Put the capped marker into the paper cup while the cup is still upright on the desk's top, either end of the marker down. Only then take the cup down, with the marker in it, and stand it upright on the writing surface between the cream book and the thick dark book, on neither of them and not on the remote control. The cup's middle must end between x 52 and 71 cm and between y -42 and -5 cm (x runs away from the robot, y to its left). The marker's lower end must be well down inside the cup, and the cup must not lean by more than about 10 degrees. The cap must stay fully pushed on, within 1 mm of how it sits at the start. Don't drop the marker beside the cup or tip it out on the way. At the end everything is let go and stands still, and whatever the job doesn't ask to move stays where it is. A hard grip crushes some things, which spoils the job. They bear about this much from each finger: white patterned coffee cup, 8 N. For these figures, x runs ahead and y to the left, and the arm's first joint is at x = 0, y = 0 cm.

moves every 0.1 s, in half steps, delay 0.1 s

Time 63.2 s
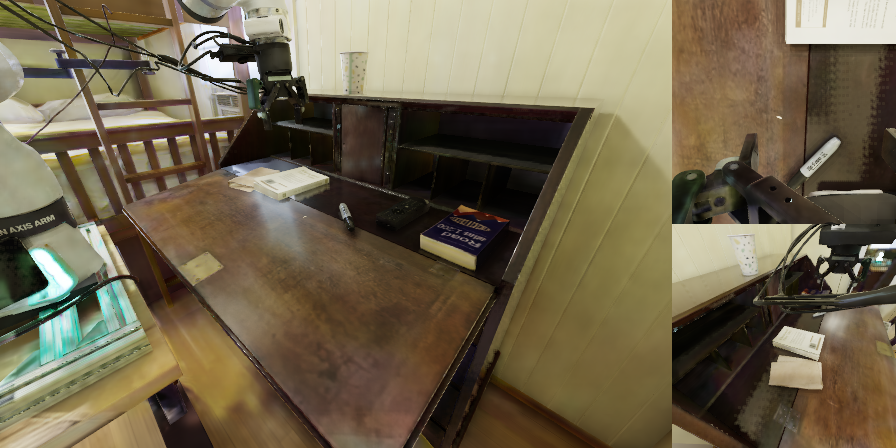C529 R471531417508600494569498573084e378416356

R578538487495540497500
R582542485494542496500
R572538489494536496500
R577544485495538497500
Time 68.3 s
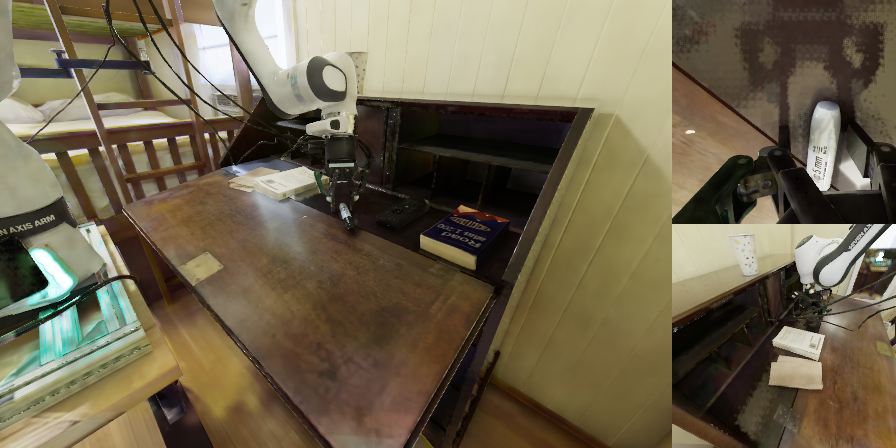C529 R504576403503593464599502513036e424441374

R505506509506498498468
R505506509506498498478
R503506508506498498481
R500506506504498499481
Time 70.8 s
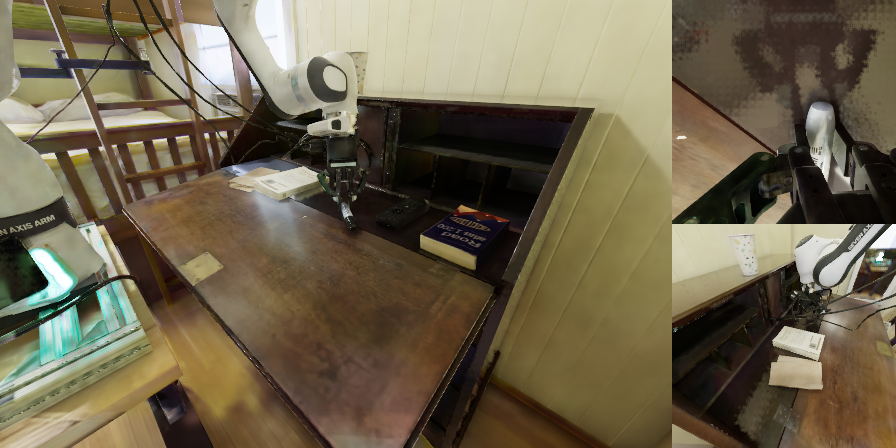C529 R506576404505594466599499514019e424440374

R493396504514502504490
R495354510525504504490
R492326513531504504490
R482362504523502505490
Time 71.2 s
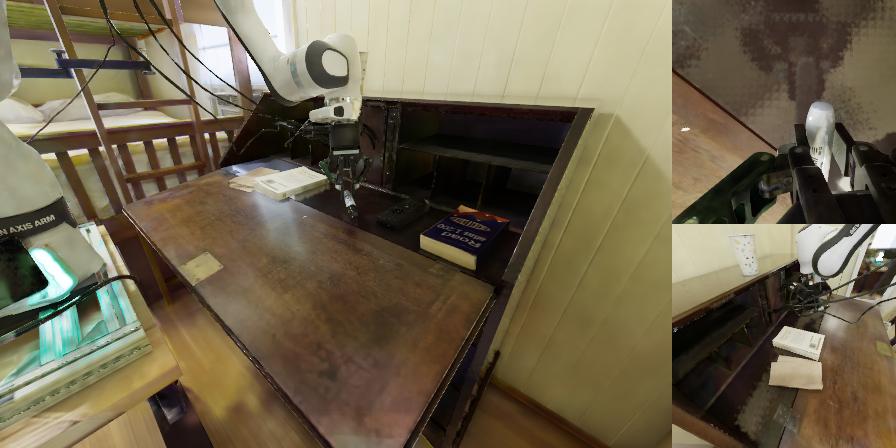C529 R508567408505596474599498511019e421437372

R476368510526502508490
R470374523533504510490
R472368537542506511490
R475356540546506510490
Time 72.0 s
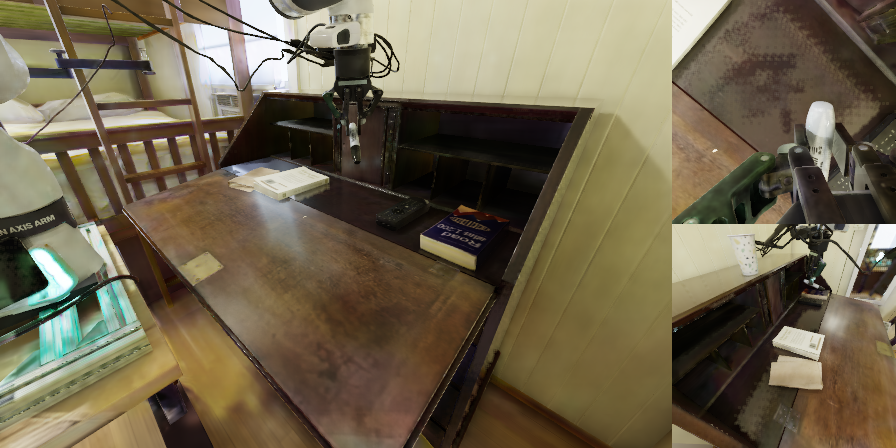C529 R511530421505599516600495501019e406424361

R475356551549502507490
R477352552551500506490
R478350554550500504490
R480348553552498504490
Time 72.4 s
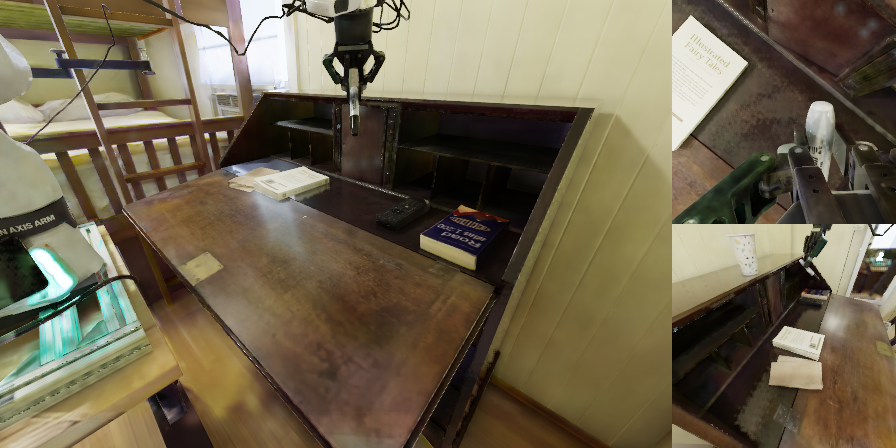C529 R511511429506591541600496494019e400421358

R479348551551498502490
R479348551553498501490
R479346551553498501490
R477344550552498499490
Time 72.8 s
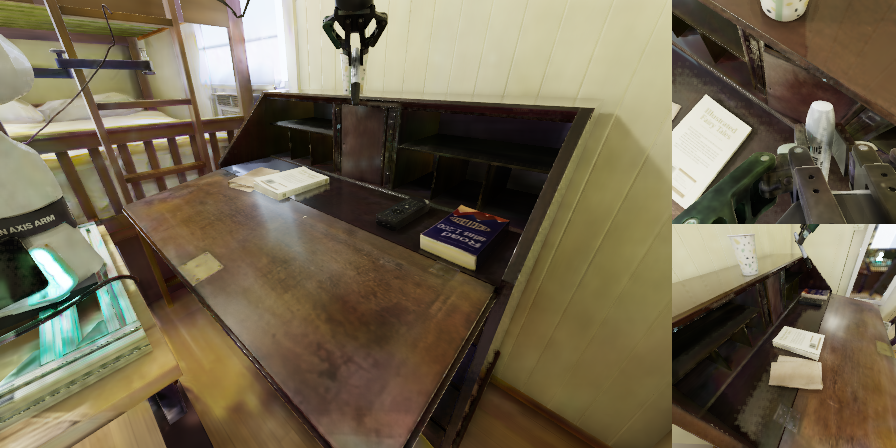C529 R512492436509577563599497489019e395419356

R478346547552496497490
R477350546550496498490
R476376535541494497490
R475400527531492498490
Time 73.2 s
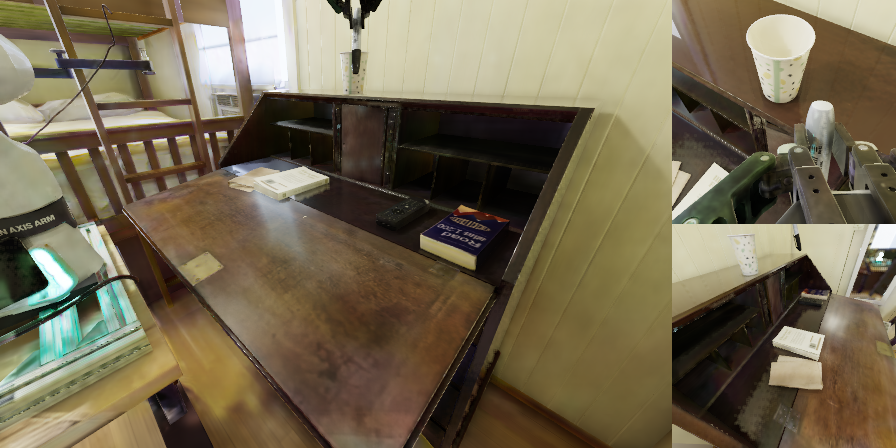C529 R513474443513559579599499484019e391418355

R475430519521490499490
R475450515513490500490
R474460511508490499490
R475464508508490499490
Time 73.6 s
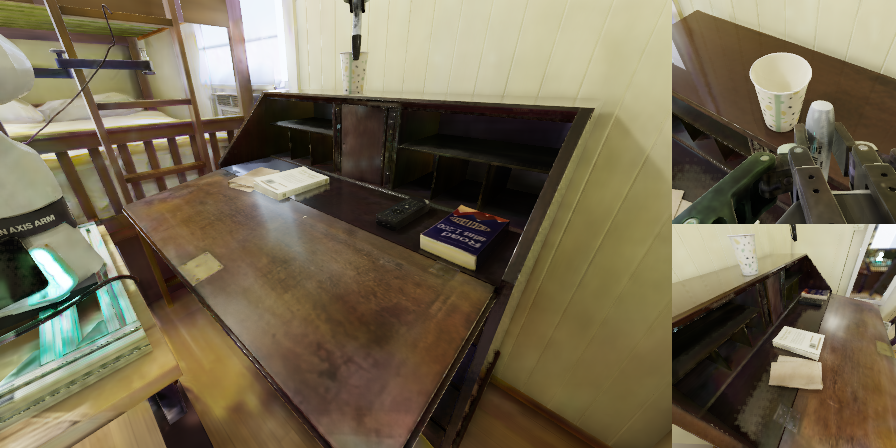C529 R513468444514553584599500483019e390418355

R475464508506490500490
R475464508506490498490
R477468508506490498490
R482478504504494499490
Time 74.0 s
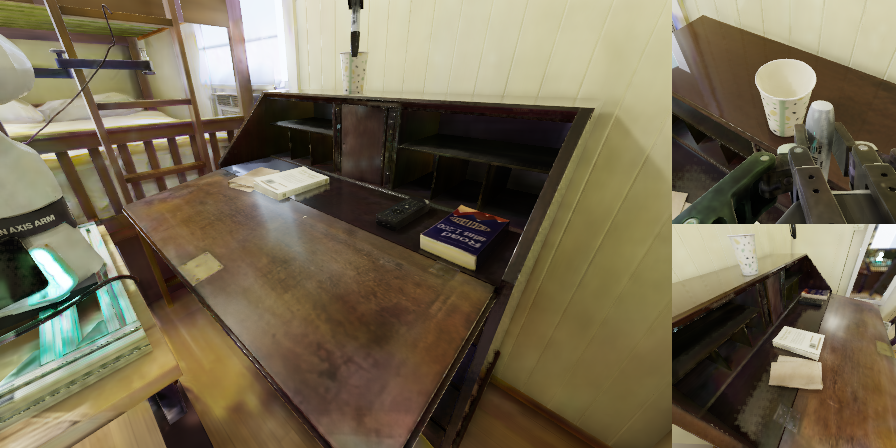C529 R512465445513551585599500485019e390417355

R488490502
R494500502
R499506503
R499508503
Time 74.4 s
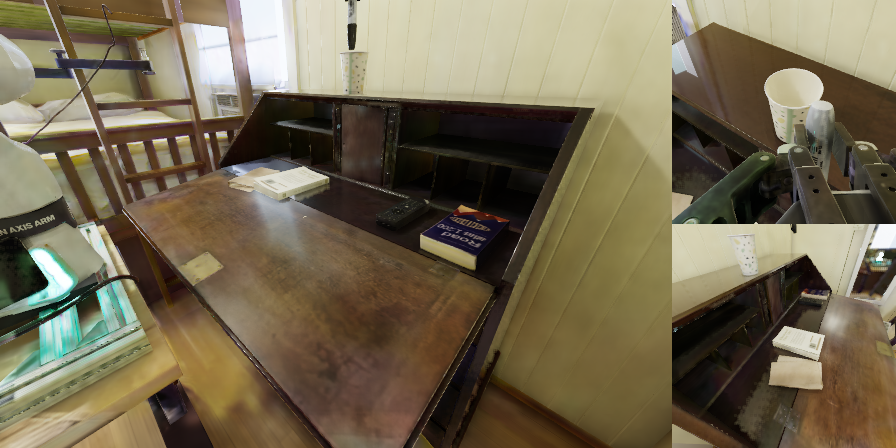C529 R510462445511550586599500487019e388417354

R501506502
R502506499
R502506499
R502506499
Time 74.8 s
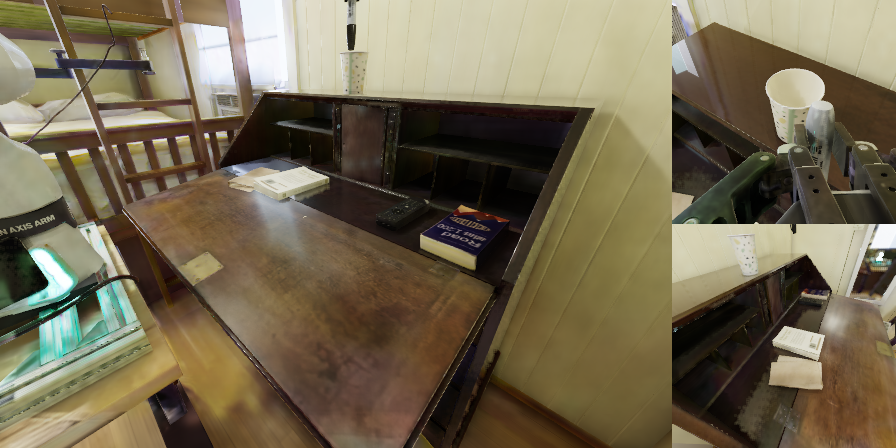C529 R510462446511550586599500488019e388417354

R502504499
hold
hold
hold
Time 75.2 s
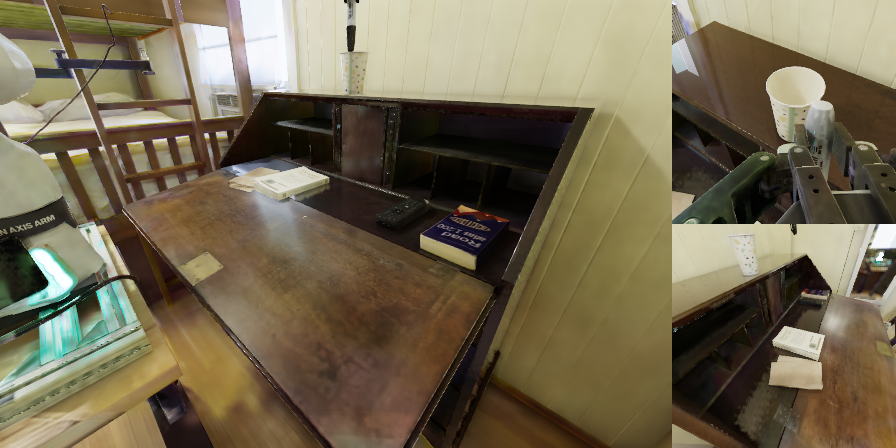C529 R510463446511550586599500487019e388417354

R504494511504500499490
R503490520510500499490
R505476547522502497490
R506466568532502496490
R506476557524502496490
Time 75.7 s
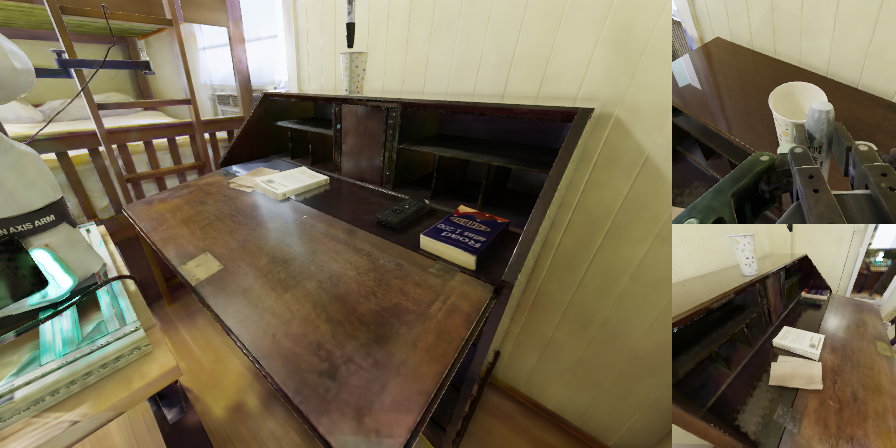C529 R509460449511543590599501488019e389417355

R509480565526504496490
R513480576532506494490
R513482570528506495490
R515494577528504495490
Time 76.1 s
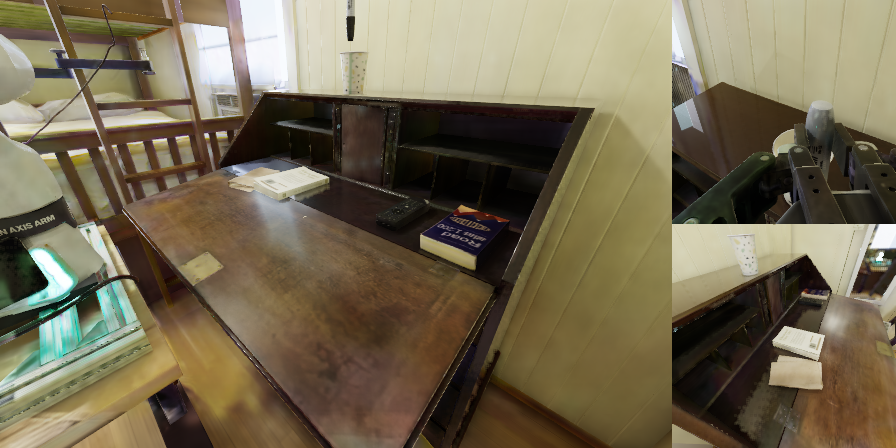C529 R509455459512527596599501487019e391418356

R518498585532504494490
R520498578528504495490
R523522577526504496490
R526540578523504494490
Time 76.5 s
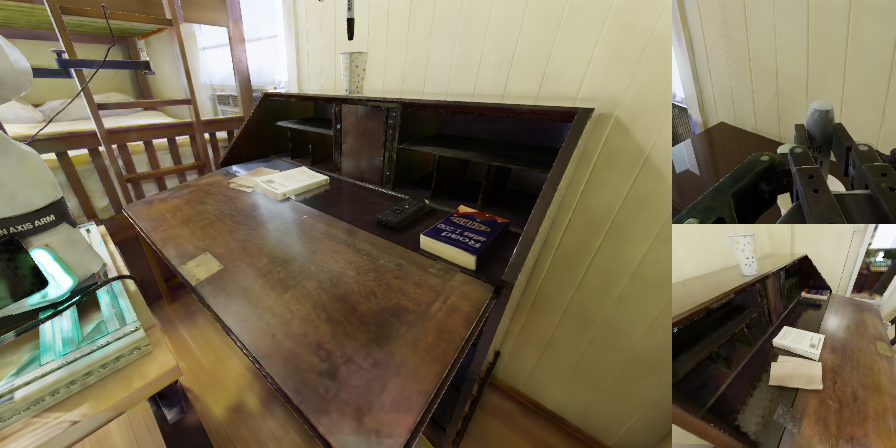C529 R510455469513510599599501487019e395419358

R524542566518504496490
R521562550509502497490
R516570537
R513560525
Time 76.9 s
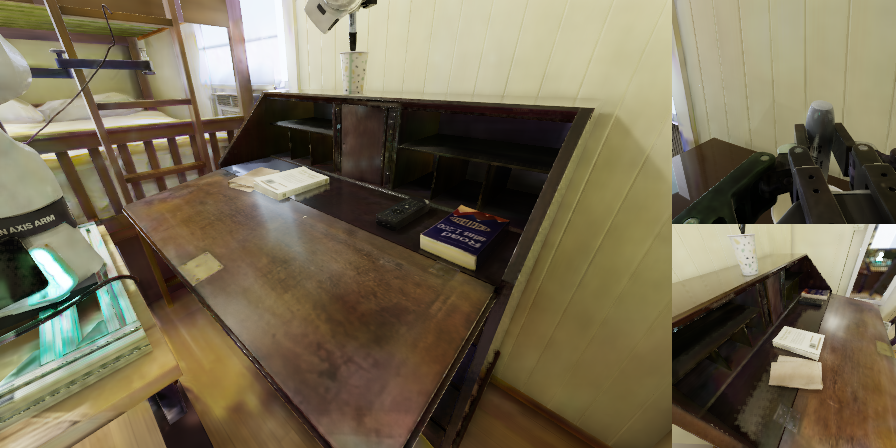C529 R512463476515501599599501485019e402422361

R509558522
R503552520
R501546521
R498542520
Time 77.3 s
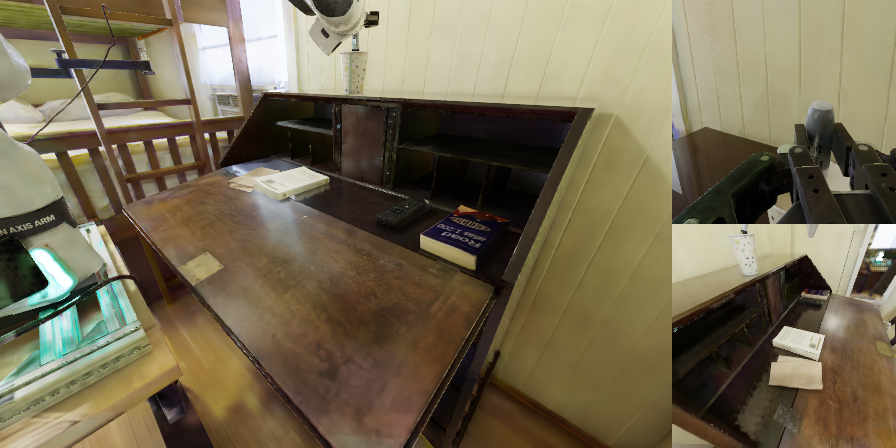C529 R514472478516501599599500484019e406425363

R496534518
R494522515
R492518515
R492516515
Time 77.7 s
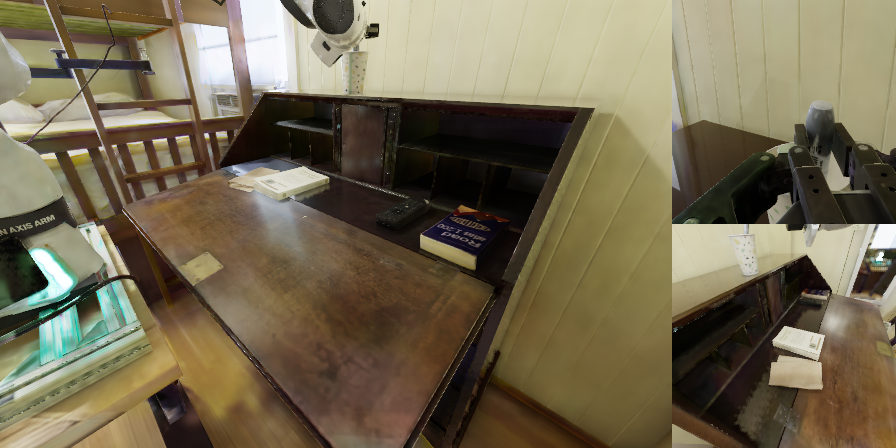C529 R514477478516500599599500484019e409426364

R492518515
R492522513
R492524513
R492520513
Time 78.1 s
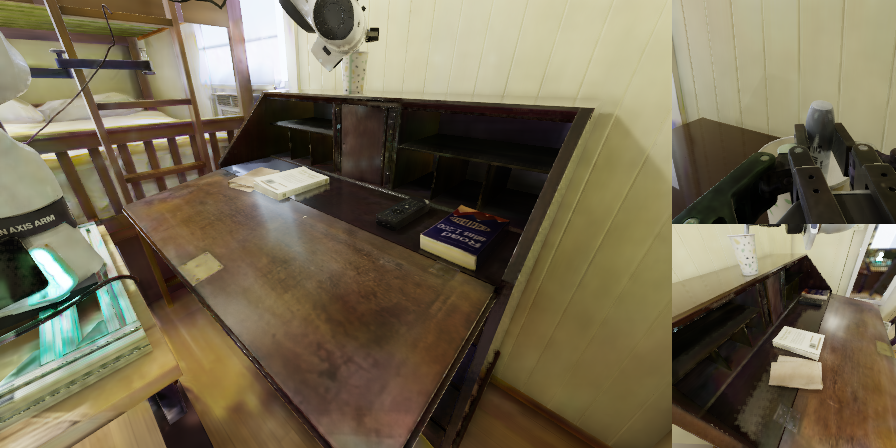C529 R514479479516500599599500484019e410426364

R492514513
R491508511
R491504511
R491502511
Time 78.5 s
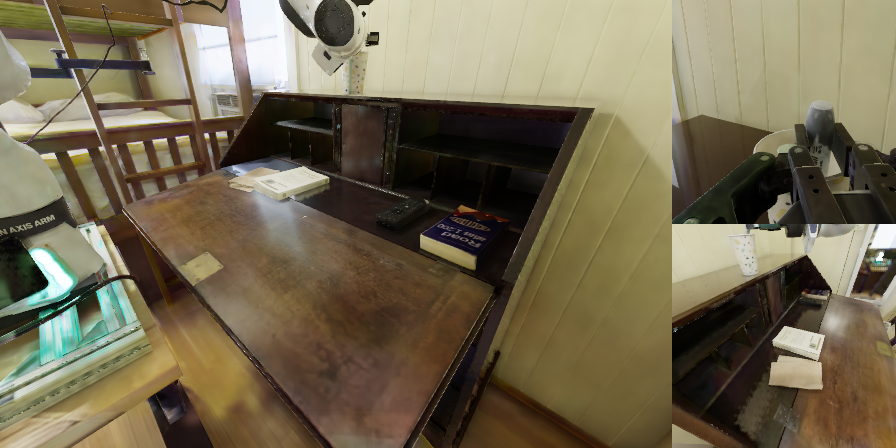C529 R514481479516500599599500484019e411427364

R491502511
R492504509
R496504506
hold
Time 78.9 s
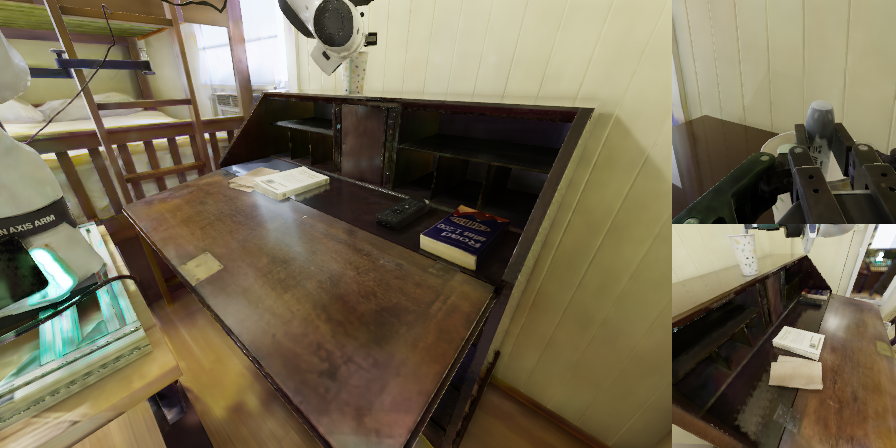C529 R513481480515500599599500485019e411427365

hold
hold
hold
hold
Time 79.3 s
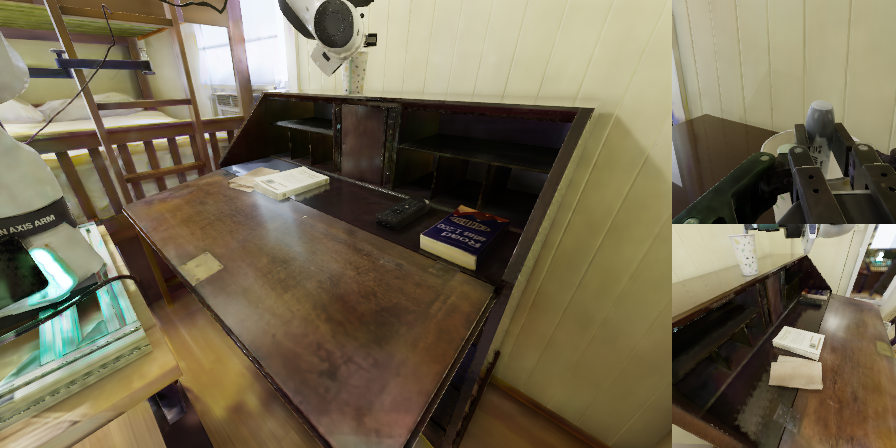C529 R513481480515500599599500485019e411427365

hold
hold
R501498502500500500527
R500498500500500500527
R500498500500502500527
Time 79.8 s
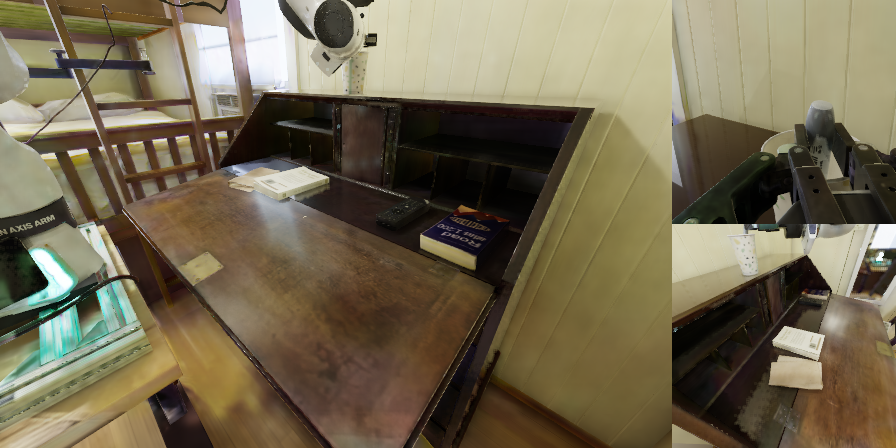C529 R513481480515500599599500485023e411427365

R502498499500502500518
R500500500500500500509
hold
hold
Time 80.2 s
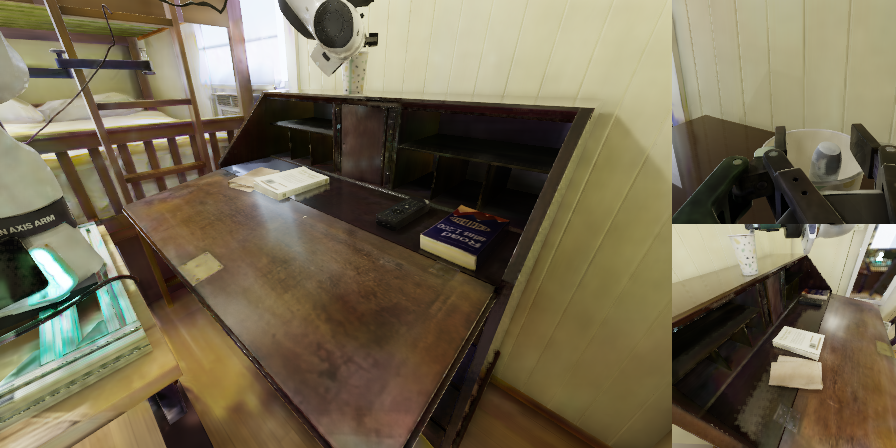C529 R513481480515500599599500485046e411427365

hold
hold
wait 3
R499500492498500501538
R499500484498500501538
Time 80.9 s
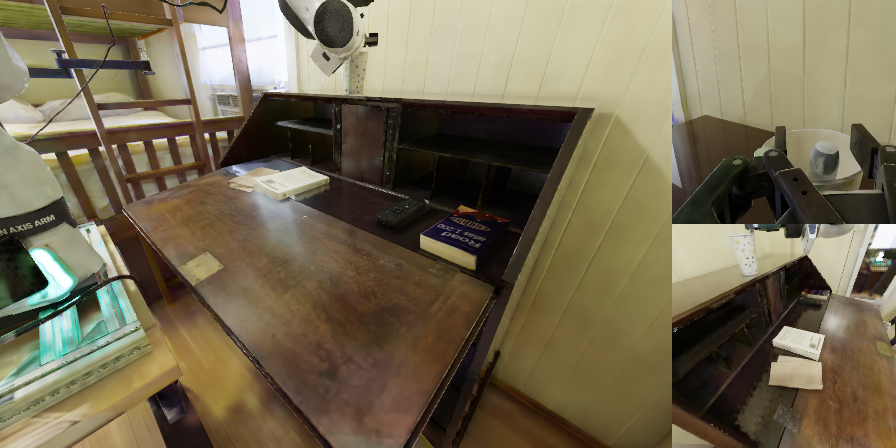C529 R513481480515500599599500485047e411427365

R496510461494500502535
R491520440490500501525
R486548446488500502516
R482564460487498504507
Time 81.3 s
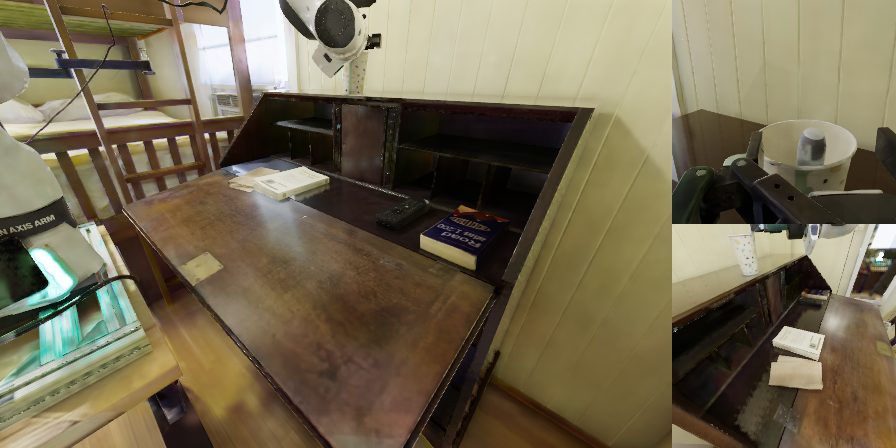C529 R515484477516502599599499484080e411427364

R481570475489498504500
R482552485492496503500
R489548491492498501500
R494546494492498501500
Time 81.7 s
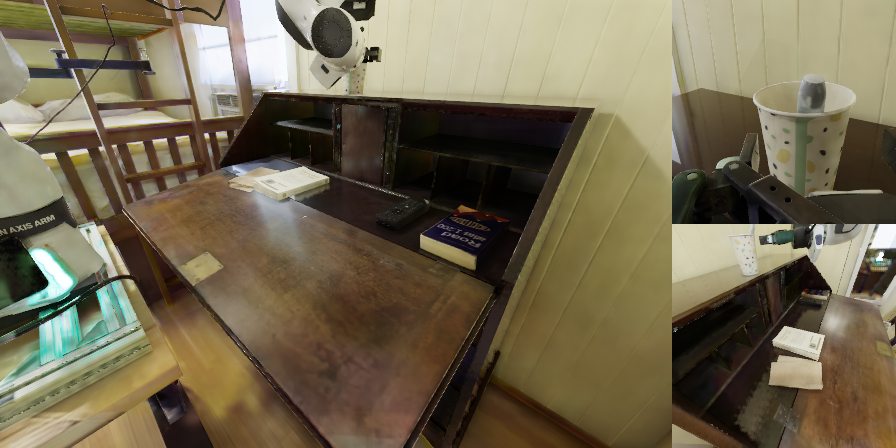C529 R513492474516507598599501484083e411427364

R496546495492498501500
R498544494492498501500
R499540496494498500500
R499536496494500500500
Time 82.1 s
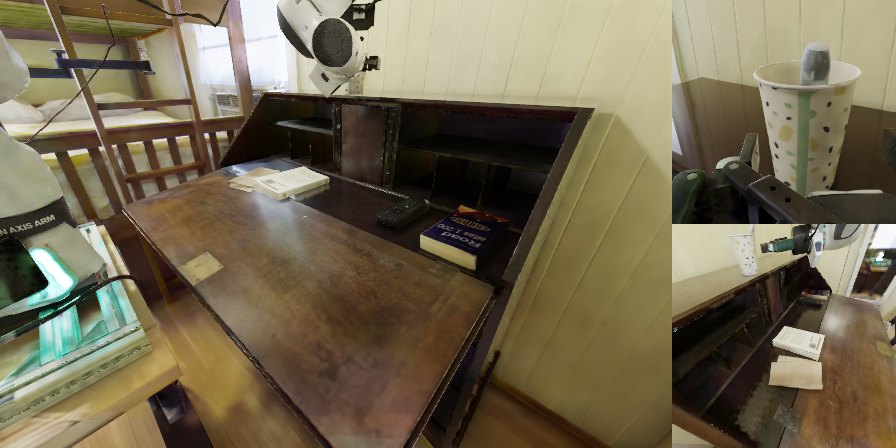C529 R513497474515509598599501484083e412428365

R499532496494500500500
R501530497494500500500
R501530497494500500500
R501526497494500500500
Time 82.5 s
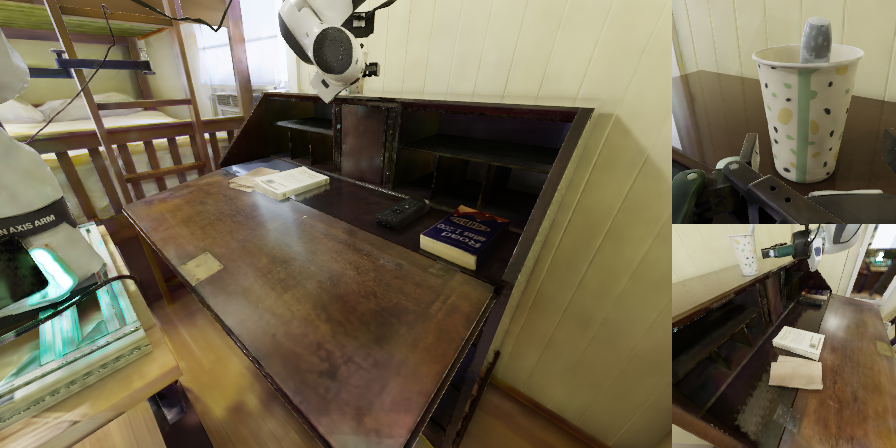C529 R513500474515510598599501485083e414429365

R501520497494500500500
R501514497
R501510497
R501510497
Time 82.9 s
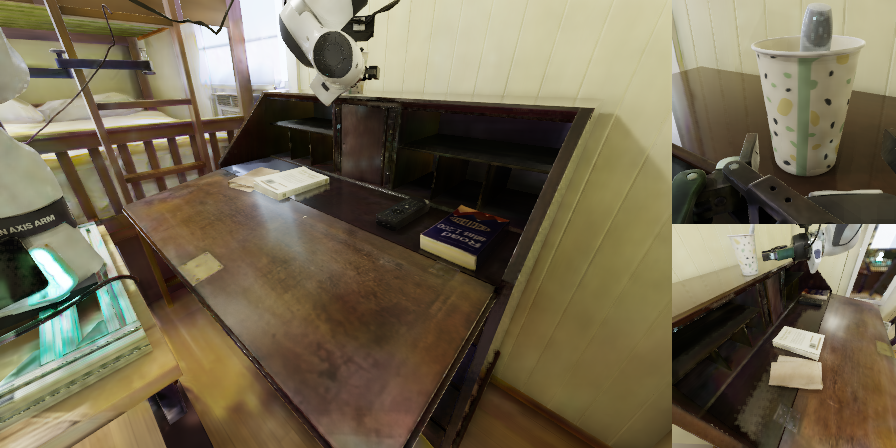C529 R513502474515510598599501485083e414430365

R501510497
R501508497
R502506499
hold
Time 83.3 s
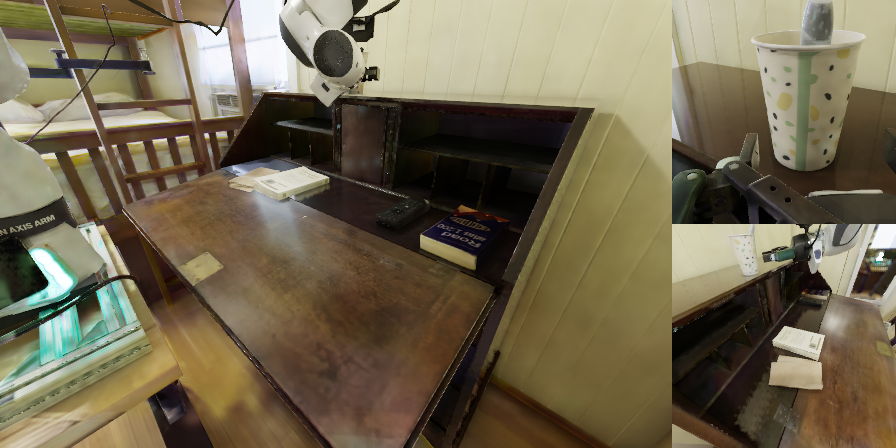C529 R513503473515512598599500485083e414430365

hold
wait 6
R501504510
R503508520
R504512539
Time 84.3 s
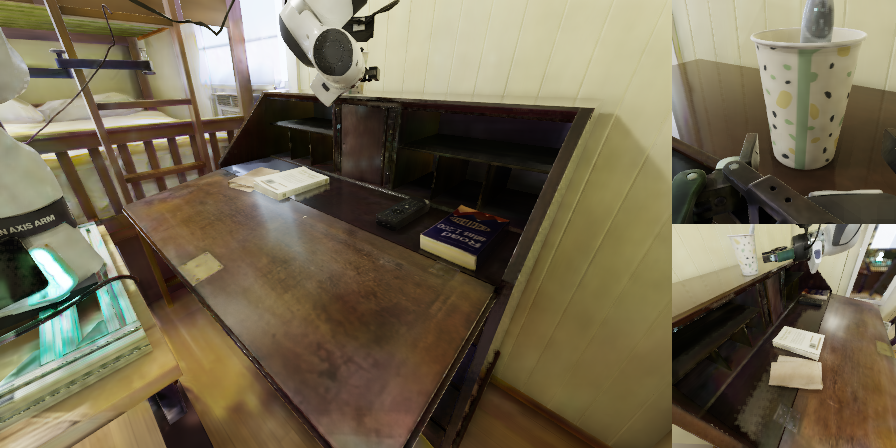C529 R513503474515513598599500485083e415430366

R507514552
R509512546
R513506546
R516502541
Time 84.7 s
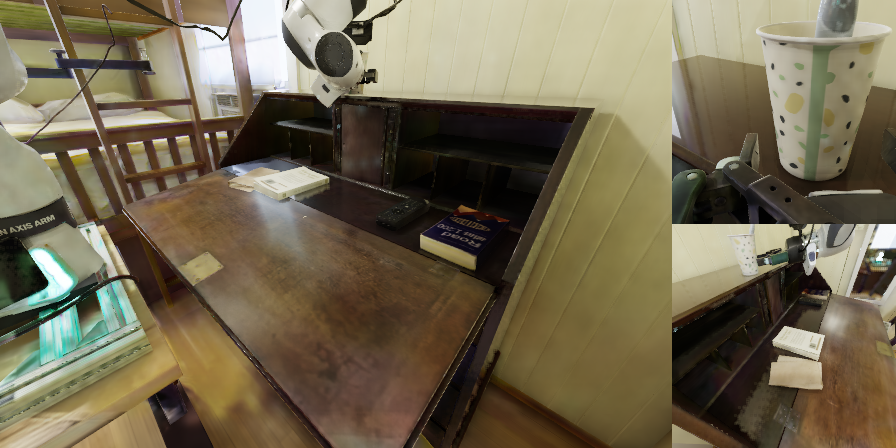C529 R512505480514514598599499486083e416431368

R517498539
R516498528505504503500
R515498525505504503500
R513498521505504503500
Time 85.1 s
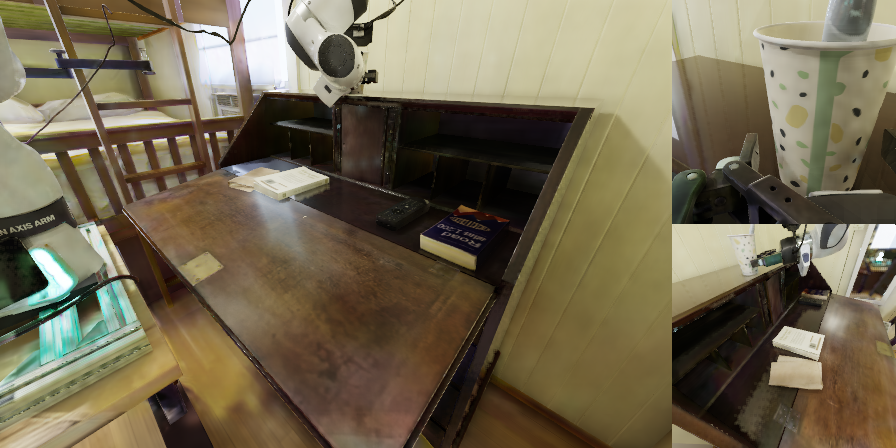C529 R513505484514514598599499486083e418433370

R513498521503504503500
R512498523503504503500
R510498524503504503500
R510498524505504503500
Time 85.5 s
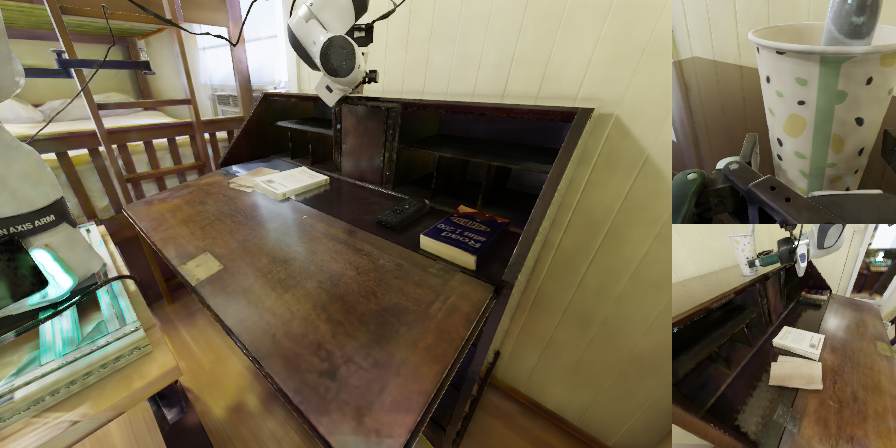C529 R514505487514514598599498486083e419434371

R510498518505504503500
R510500511505504503500
R510500505503504503500
R508498504
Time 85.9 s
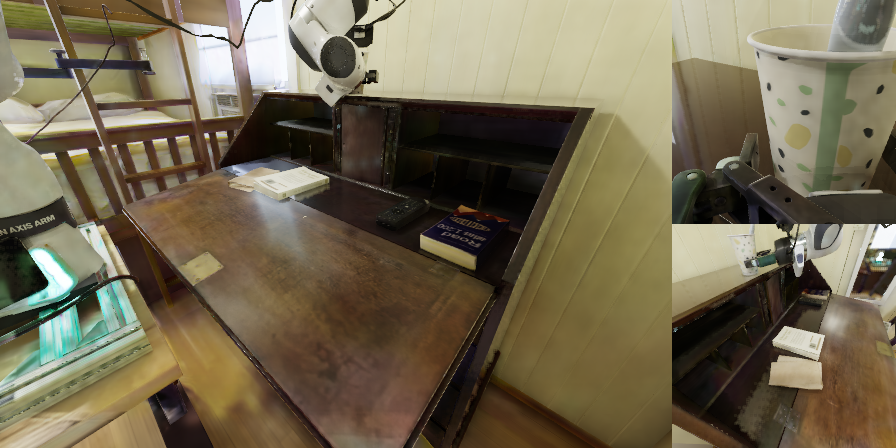C529 R514505489514514598599499486083e419435372

R508498504
R506498504
R505498503
R503500503
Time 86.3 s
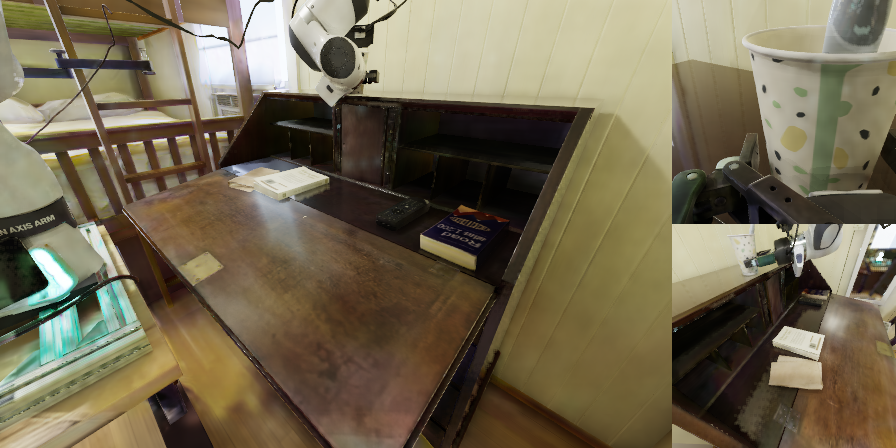C529 R515505489515513598599499485083e420436372

hold
hold
hold
hold
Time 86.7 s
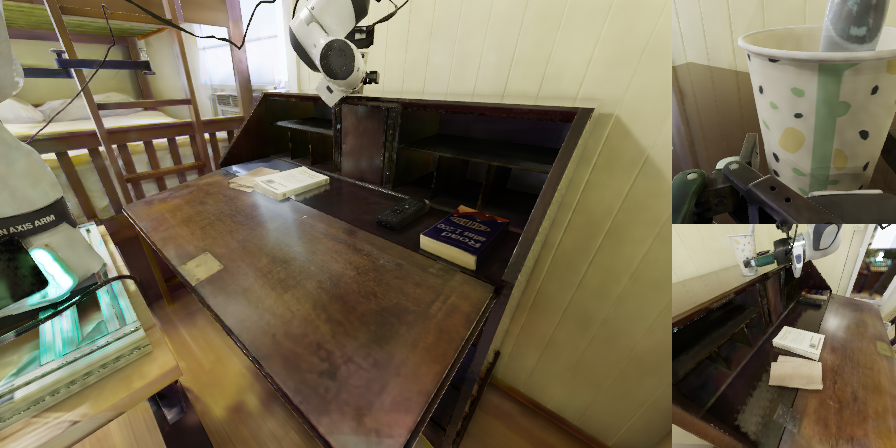C529 R515505490516513598599500484083e420436372

hold
R497490497
R494482496
R492464496
R489448493
R487436492
R486432490
